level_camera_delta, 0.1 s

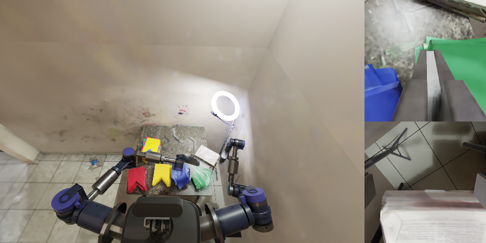R 397 1279 589, 1 100 0, -56 0 -83, 75. L 121 1206 525, 37 89 25, 88 -25 -41, 0. Camera 1356, 1 78 63, 100 -2 0

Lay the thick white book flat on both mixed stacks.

R501510497500500501499 L500504497501498504500
